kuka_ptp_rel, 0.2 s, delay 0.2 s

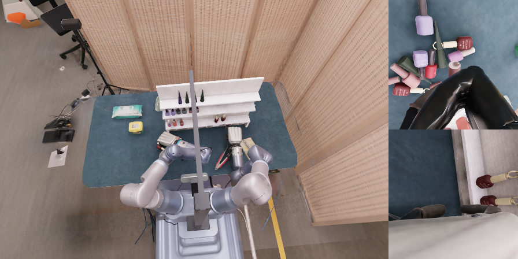R joints 47 -105 -14 -77 -37 108 -18, 438 -209 110, 52 50 -69, 82 -7 56, 22, tips -11 94 114, -30 116 140, -36 77 107, -45 70 82, -59 66 70. L joints -106 -124 -28 -44 -49 115 51, 390 170 112, 33 13 -93, 51 81 29, 25, tips -1 92 114, 17 116 144, 21 79 91, 37 76 80, 50 77 62. Camera -143 14 1289, 46 -1 -89, -4 -100 0

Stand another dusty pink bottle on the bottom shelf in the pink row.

R: GRIP(27.7)
L: PTP_REL {A1 -1.10, A2 0.70, A3 5.39, A4 -7.51, A5 3.00, A6 -0.68, A7 3.89}
L: GRIP(0.0)
